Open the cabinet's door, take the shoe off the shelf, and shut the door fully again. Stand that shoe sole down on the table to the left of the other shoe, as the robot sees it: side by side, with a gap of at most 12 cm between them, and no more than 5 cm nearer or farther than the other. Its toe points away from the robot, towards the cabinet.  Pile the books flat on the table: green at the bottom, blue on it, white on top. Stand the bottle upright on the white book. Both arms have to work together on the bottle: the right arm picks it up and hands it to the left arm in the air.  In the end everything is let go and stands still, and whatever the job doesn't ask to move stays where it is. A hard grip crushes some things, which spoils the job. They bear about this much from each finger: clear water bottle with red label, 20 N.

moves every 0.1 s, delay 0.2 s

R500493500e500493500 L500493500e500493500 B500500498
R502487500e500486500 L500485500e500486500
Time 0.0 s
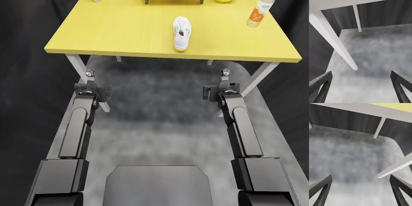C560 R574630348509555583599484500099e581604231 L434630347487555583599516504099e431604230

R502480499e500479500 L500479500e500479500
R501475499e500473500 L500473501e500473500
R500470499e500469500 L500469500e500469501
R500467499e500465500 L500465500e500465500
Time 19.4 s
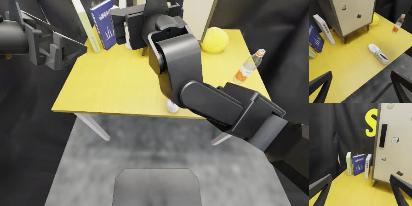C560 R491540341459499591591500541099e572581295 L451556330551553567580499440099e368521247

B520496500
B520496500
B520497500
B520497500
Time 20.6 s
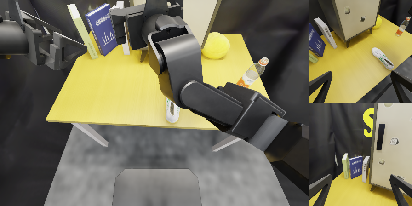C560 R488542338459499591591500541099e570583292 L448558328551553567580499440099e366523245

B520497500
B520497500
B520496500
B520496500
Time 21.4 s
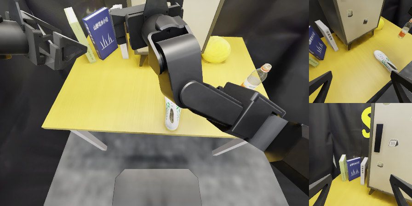C560 R490540336459499591591500541099e571580290 L450556326552553567580499439099e367520243

B520497500
B520497500
B520496500
B520496500
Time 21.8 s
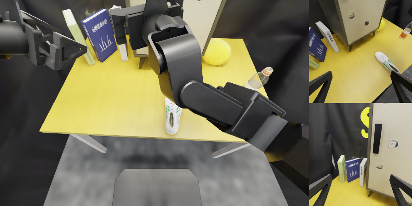C560 R489539338460499591591500540099e569580292 L448555327552553567579499439099e365520245

B520496500
B520496500
B521497500
B521497500
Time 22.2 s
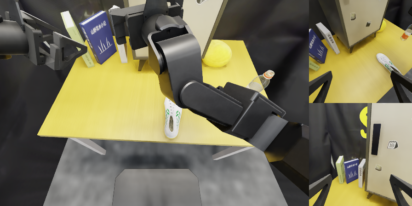C560 R492541337459499591591500541099e573582291 L452557327552553567579499439099e369522245

B521497500
B521497500
B520496500
B520496500
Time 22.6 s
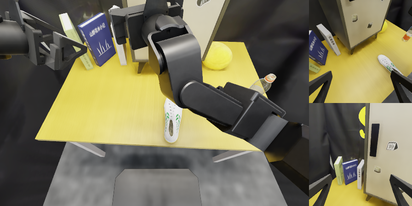C560 R491539337460499592592500540099e572580291 L451555327552553567579499439099e367520246

B520496500
B520496500
B520497500
B520497500
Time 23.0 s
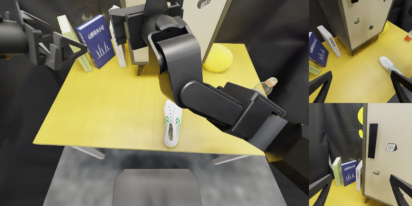C560 R491539338460499592592500540099e572579292 L451555328552553567579499439099e367519246

B520497500
B521497500
B521496500
B521496500
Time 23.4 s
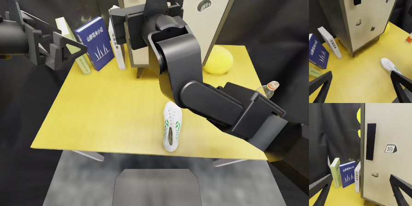C559 R484539334457499590590500543099e566579291 L444555323550553568581499441099e363519239

B521496500
B520496500
B520497500
B520497500
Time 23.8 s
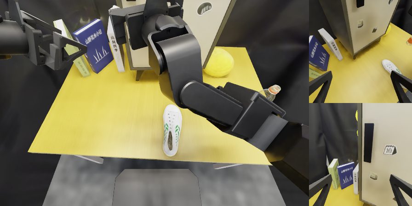C560 R489540335459499591591500541099e571580290 L449556325551553568580499440099e367520242

B520497500
B520496500
B520496500
B520496500
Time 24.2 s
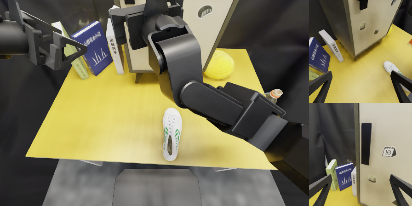C560 R491540338459499591591500541099e572581292 L451556327551553567580499440099e368521244

B516497500
B511498500
B506498500
hold
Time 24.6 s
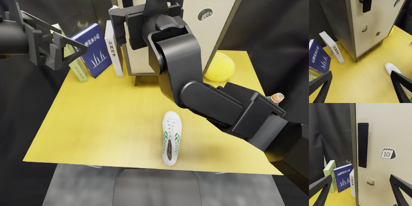C560 R490539337458499591591500542099e571579291 L450555326551553568580499440099e368519243

hold
hold
R495499512500500500488
R491499525500500500488
R487499541500501500476
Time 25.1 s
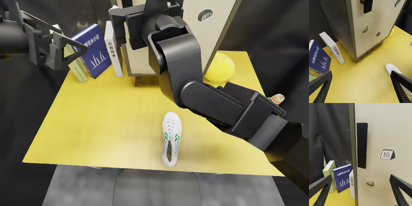C560 R489539337458500591591500542096e571579292 L450555326551553568580499440099e368519243

R484497548500501500483
R485499543499502500488
R487500536
R487501528
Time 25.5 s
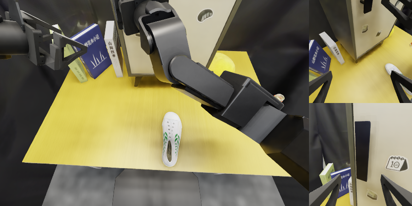C560 R484539351457499590590500543068e569575295 L450555326551553568580499440099e368519243

R488500525
R493498515500500500460
R497498506500500500460
R497498501499500501460
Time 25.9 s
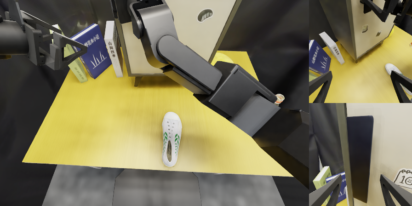C560 R480539361458499591591500542058e564572298 L450555326551553568580499440099e368519243

R498498501499500501470
R500498502500500501473
R500498502500500501474
R500498502500501500474
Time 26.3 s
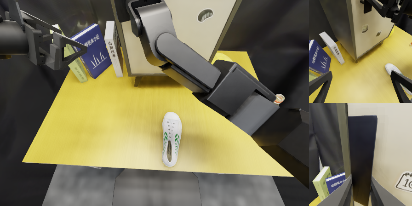C560 R479539362457500590590500543027e564572298 L450555326551553568580499440099e368519243

R503498488500497500490
R504498475500493500490
R509497456501487501490
R513497444501484501490
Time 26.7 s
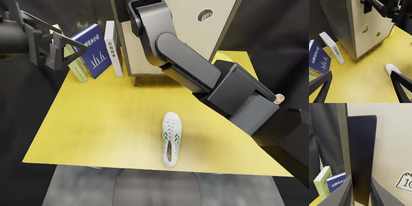C560 R479539360456500590590500544027e565572298 L450555326551553568580499440099e368519243

R519497440501484501490
R522497441501484501490
R526497442501484501490
R530497444501485500490
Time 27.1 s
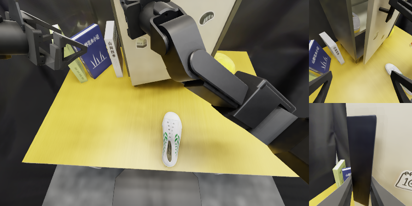C560 R484539342438500579579501562027e578576292 L450555326551553568580499440099e368519243

R534497447501485500490
R537497449501485501490
R541498452501486500490
R543499455501487500490
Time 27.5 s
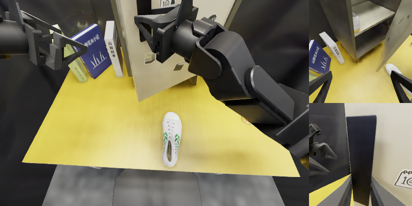C560 R494539323422500563563501578028e598575282 L450555326551553568580499440099e368519243

R545498459501487500490
R547499462500487499490
R549499466500488498490
R550499470501488498490
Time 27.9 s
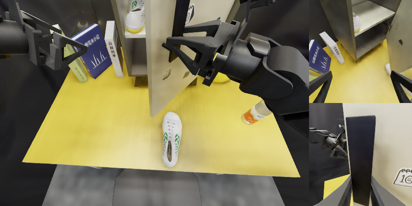C560 R510539307410498544544502590028e622565266 L450555326551553568580499440099e368519243

R551500475501488498490
R550500480501488497490
R542500486500491497490
R533500490500493498490
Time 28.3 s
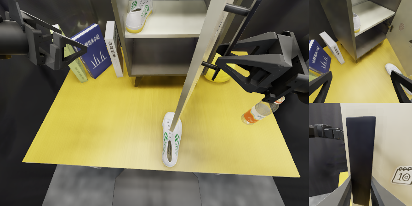C560 R529539296403497524524501597028e641545247 L450555326551553568580499440099e368519243

R518500495500497498490
R507500498
R502500498
R502500498
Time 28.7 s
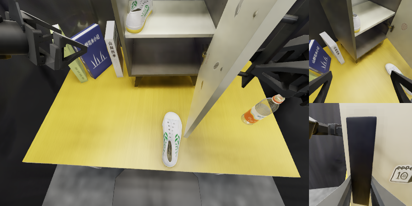C560 R539539293401498515515500599028e646532239 L450555326551553568580499440099e368519243

R502500498
R502500498
R502500498
R502500498
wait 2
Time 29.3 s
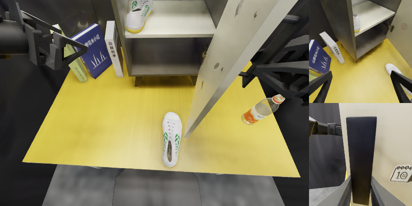C560 R539539293401499516516500599028e646532239 L450555326551553568580499440099e368519243

hold
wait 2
L512495497498502501500
L525491493495504502500
L549481486492510501500
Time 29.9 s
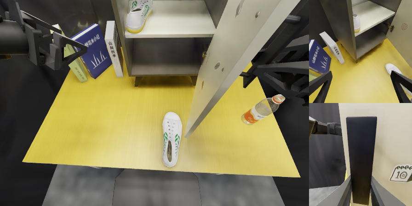C560 R540539293401499516516500599028e646531238 L449555326550555567581499441099e368520244

L562476482491513501500
L567472497490508498500
L567474509487503496500
L560478532489496493500
